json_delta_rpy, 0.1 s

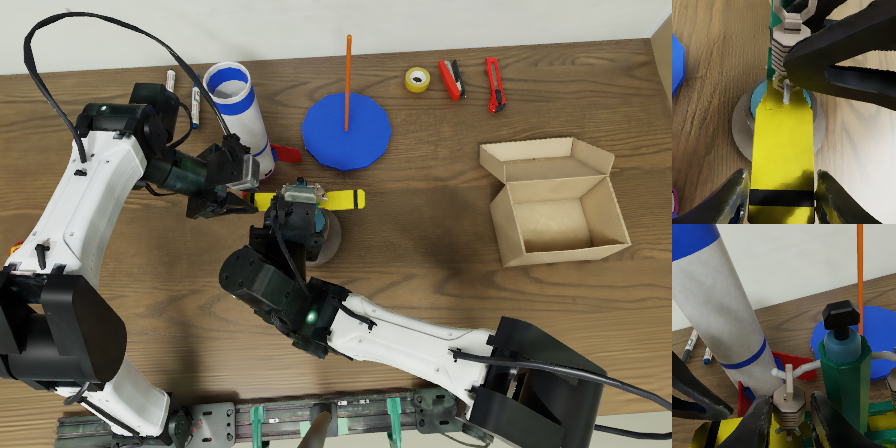R 324 37 216, 96 1 -27, -6 -97 -22, 19. L 340 96 187, -8 -70 -71, -100 6 5, 29. Camera 54 -25 835, 34 -2 -94, -7 -100 0

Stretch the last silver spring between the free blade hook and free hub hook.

{"right": {"position": {"x": -4.7, "y": -0.4, "z": 2.1}, "grip": 0.18}, "left": {"grip": 0.19}}
